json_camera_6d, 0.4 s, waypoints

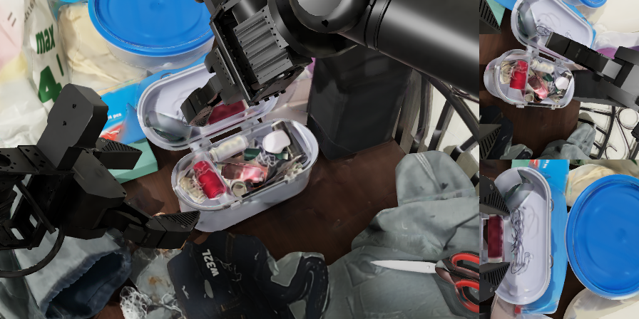R -21 -69 908, -22 23 95, 87 -39 29, 63. L -78 35 834, 58 0 81, 64 61 -46, 108. Camera 782, 0 -61 -79
{"right": {"position": [-0.021, -0.069, 0.908], "rotation": [-0.441, -0.890, 0.118, 0.872, -0.393, 0.294], "gripper": 0.063}, "left": {"position": [-0.078, 0.035, 0.834], "rotation": [0.495, -0.793, -0.354, 0.644, 0.609, -0.464], "gripper": 0.108}}

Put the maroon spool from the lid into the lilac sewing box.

{"right": {"position": [-0.023, -0.070, 0.906], "rotation": [-0.436, -0.892, 0.117, 0.873, -0.388, 0.295], "gripper": 0.055}, "left": {"position": [-0.078, 0.035, 0.835], "rotation": [0.489, -0.796, -0.357, 0.646, 0.605, -0.465], "gripper": 0.108}}
